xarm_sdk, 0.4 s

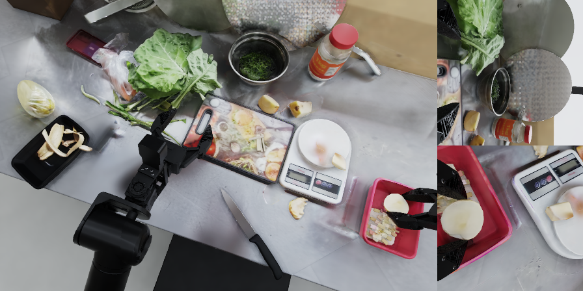R 436 -336 61, 10 29 -95, 87 -50 -6, 61. L 480 246 141, 96 -11 -27, -12 -99 -2, 92. Camera 234 96 771, 28 9 -95, 32 -95 0
right.set_servo_cartesian([435.9, -336.1, 61.2, -176.5, -17.5, 59.1])
right.set_gripper_position(563)
left.set_servo_cartesian([479.9, 245.5, 140.8, -176.3, -74.0, -10.2])
left.set_gripper_position(850)

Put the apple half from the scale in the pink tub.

right.set_servo_cartesian([432.2, -341.2, 46.7, -176.2, -17.4, 59.6])
right.set_gripper_position(464)
